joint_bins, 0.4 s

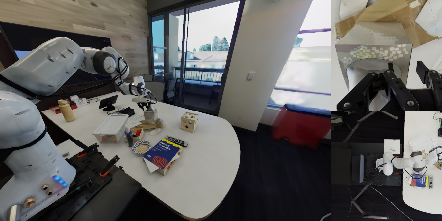R joints 2 54 11 -81 -18 142 2, 744 129 182, 14 -3 -99, -29 95 -7, 44. Camera -6 -540 655, 78 45 -44, 49 -87 -1

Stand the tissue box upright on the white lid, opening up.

128 128 128 128 128 128 127 128
